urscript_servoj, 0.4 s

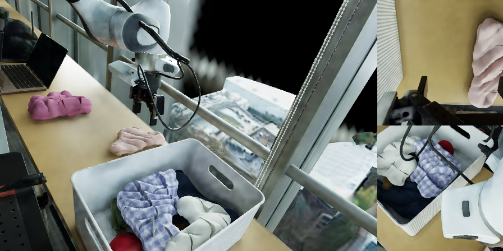R joints 17 33 -1 -99 -6 132 15, 650 165 170, 2 -7 -100, -8 99 -7, 88. Camera 293 -411 554, 61 63 -48, 78 -58 22
servoj([0.2881, 0.5757, -0.0231, -1.7246, -0.0966, 2.3001, 0.2551])
rq_move(0)

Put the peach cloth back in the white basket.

servoj([0.3050, 0.6798, 0.0080, -1.6071, -0.0542, 2.2772, 0.2905])
rq_move(1)
